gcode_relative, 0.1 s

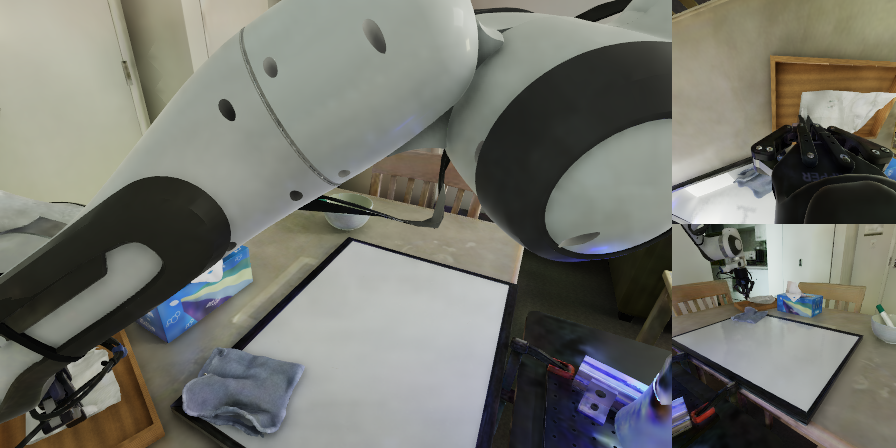R 696 367 69, 12 -8 -99, 93 -34 14, 9. Camera 248 444 508, 45 -76 -47, -86 -51 0

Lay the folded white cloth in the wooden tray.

G91 G1 X-0.8 Y0.1 Z-3.8 A0.2 B0.3 C-0.1 S0.0
